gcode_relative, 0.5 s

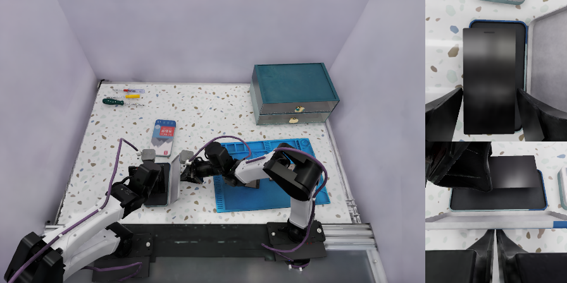R 220 100 74, 4 94 -34, 100 -5 -1, 4. L 214 209 66, 70 -3 -72, -3 -100 1, 68. Camera -158 30 957, 51 -6 -86, -8 -100 2

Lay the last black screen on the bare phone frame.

T1 G91 G1 X1.2 Y9.0 Z13.0 A-0.1 B0.0 C0.1 S4.3
T2 G91 G1 X4.6 Y64.8 Z17.0 A-0.1 B-0.2 C-6.2 S55.1
